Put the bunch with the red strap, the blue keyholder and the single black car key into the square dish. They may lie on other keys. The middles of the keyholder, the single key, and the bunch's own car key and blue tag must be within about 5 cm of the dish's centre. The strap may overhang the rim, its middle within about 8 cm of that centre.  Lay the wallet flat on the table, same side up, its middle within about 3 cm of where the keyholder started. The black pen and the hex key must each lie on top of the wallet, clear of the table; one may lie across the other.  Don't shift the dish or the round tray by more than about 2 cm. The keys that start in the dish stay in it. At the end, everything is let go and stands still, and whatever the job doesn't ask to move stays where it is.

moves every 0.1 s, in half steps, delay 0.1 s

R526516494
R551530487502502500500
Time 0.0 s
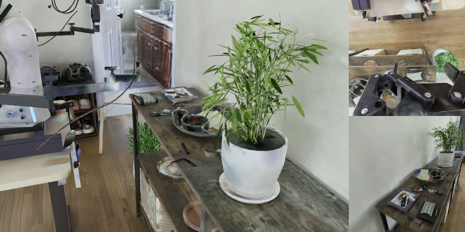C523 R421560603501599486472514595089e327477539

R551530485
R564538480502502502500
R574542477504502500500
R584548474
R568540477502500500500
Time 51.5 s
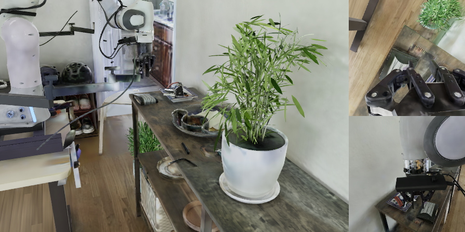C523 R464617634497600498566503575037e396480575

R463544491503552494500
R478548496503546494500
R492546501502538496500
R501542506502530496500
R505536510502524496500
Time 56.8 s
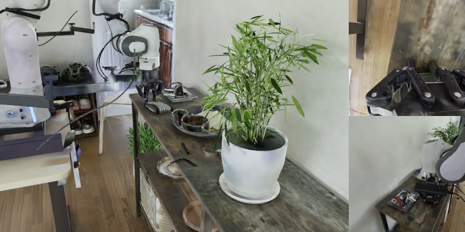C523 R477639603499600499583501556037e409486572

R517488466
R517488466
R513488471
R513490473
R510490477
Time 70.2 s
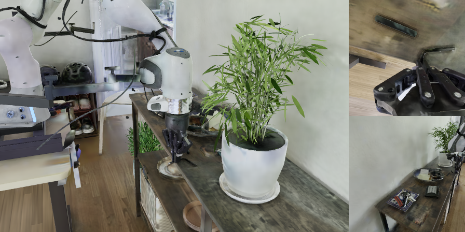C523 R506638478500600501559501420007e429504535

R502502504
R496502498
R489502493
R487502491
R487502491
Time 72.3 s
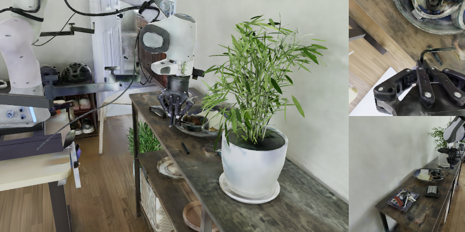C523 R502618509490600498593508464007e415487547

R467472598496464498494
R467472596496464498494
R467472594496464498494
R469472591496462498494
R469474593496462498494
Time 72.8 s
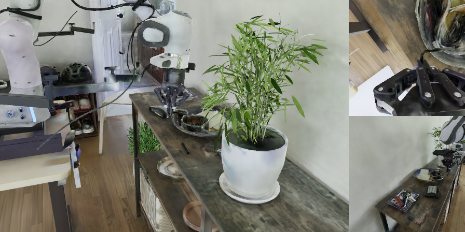C523 R499617528488599495598511484007e411484552

R471474591496462498494
R471474591496464498494
R471474591496464498494
R471474591496464498494
R470474589496462498494
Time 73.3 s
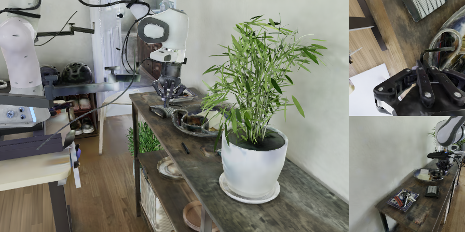C523 R495617547487599492599513505007e407482556

R470474589496462498494
R472472587496462498494
R472472587496464498494
R470472587496464500494
R470482583496460500494
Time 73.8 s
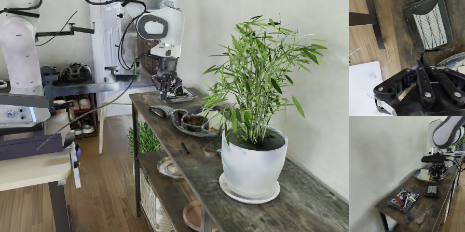C523 R492617565488599489595515526007e405481560

R467492579496458502494
R472494561496464500494
R477512536494466501494
R483524516494468501494
R490532505496470498494
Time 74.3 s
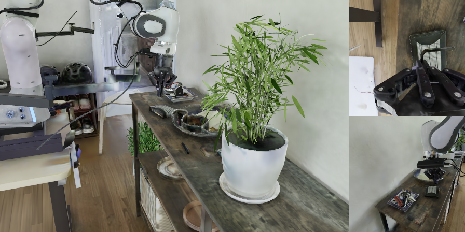C523 R487620578487598486587518545007e405481564

R498526500496476496494
R500522498498482496494
R502516498497486494494
R504512496497488494494
R504506496497490494494
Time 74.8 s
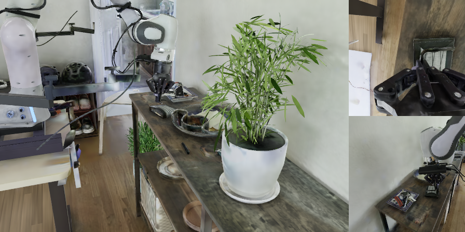C523 R486627578487598484583520552007e408484565

R504504496497492494494
R504504496497494492494
R504506496497494492494
R503506494497494492494
R503500494497494494494
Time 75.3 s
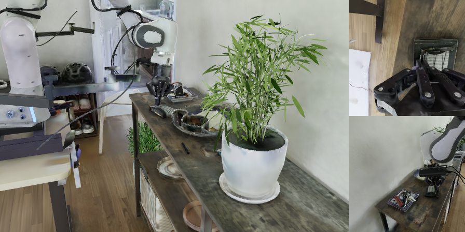C523 R486630578487598484582520553007e409485566

R506494495497494494494
R506490495499496494494
R508488495499496492494
R508488497499496492514
R506488497499494492513
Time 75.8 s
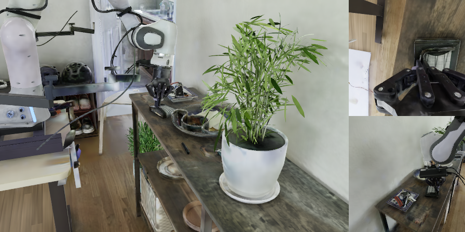C523 R486631578487598484582520553007e410485566

R502488496497496494513
R498488496
R496488498
R496490498
R496492500
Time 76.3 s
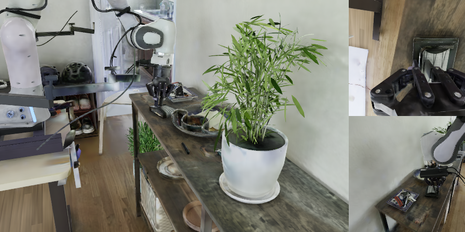C523 R487629577490598483581518556020e409485566

R498496500
hold
hold
hold
hold
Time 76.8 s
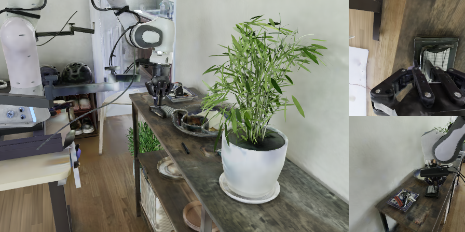C523 R486629577490598483582518555020e408484566

hold
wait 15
R506472503
R509442507502502500500
R518420476504508498500
R525402445508514497500
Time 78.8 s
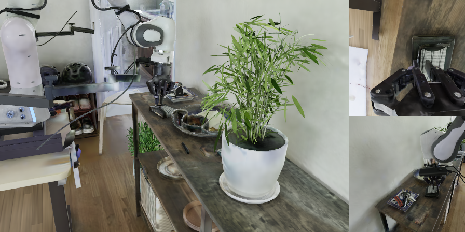C523 R489625577491598482582517554020e408483565

R522422420508514497500
R517446408510512499500
R513472408510510501500
R502488440510506503500
R505494445510504501500
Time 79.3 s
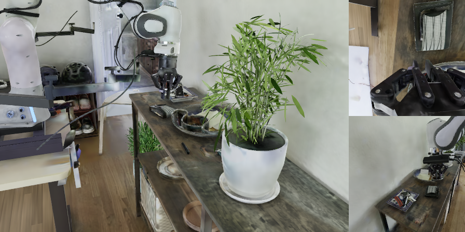C523 R495616560493598484587514547020e404480559

R511494443512504501500
R517494430512504499500
R517496446510504499500
R521498442510504497500
R524502439512504497500
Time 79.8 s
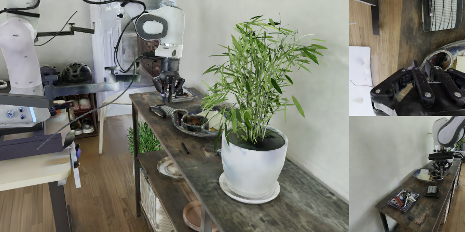C523 R497615547492599487589513543020e405480555

R529504429512504497500
R525504443510504497500
R529504441510504497500
R530504439510504495500
R533504429512504495500
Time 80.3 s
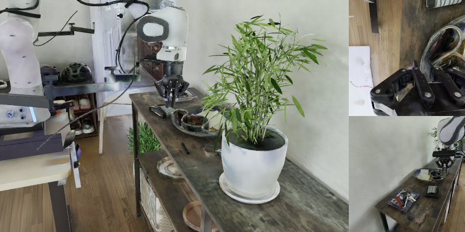C523 R501615534493599489591510540020e408482552

R527504443510502495500
R528506439510504497500
R532506437510504495500
R535504426510506495500
R529504443510504497500
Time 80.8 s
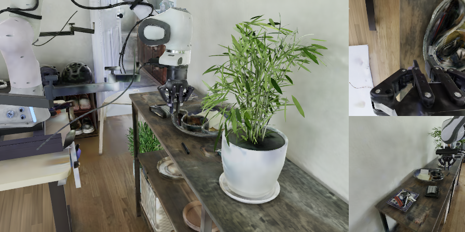C523 R505615520495600492593508536020e411484548

R528506439510504497505
R530506437510504497505
R531506427512504497500
R525506443510502499500
R522522452512504499500
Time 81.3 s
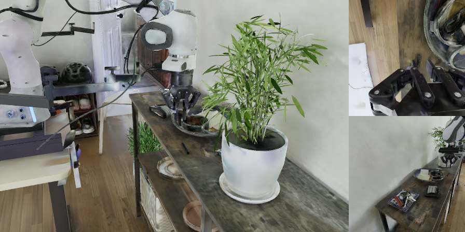C523 R510615506497600493595505532025e415488544

R519534464512504499500
R519542470512504497500
R517542472510504497500
R518536478510502497500
R517532488510502495500
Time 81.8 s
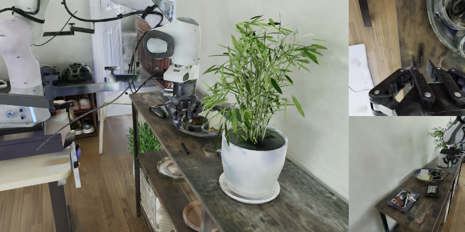C523 R511622499497600496596505528025e420492541

R516528496510502495500
R514524503509500493500
R513522505507500493500
R513522505507500493500
R511522505508500495500
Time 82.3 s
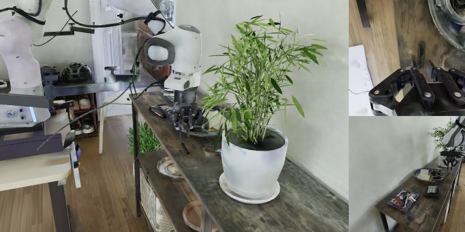C523 R512626497497600496596504527025e423495539

R509520505510500495500
R510514503510500495500
R510508503507500493500
R510502503507498493500
R509502505508498495500
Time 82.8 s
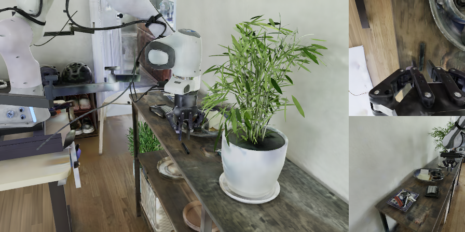C523 R513628497497600497596503526025e424497539

R507502507508498495500
R507502505508498495500
R504500504506500495500
hold
hold
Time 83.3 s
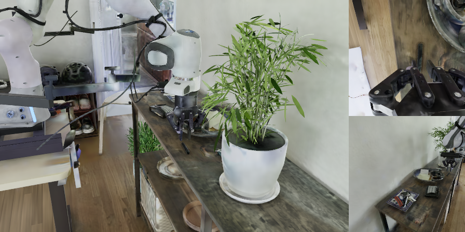C523 R513629498499600500596501527025e424497538

hold
hold
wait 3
R498510500
R500520500
R500532500
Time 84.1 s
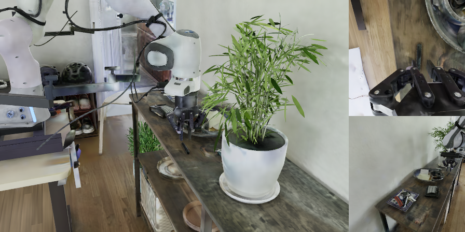C523 R514629498500600500596500527025e424497538

R500538500
R502532498
R502528498
R504524498
R506522497
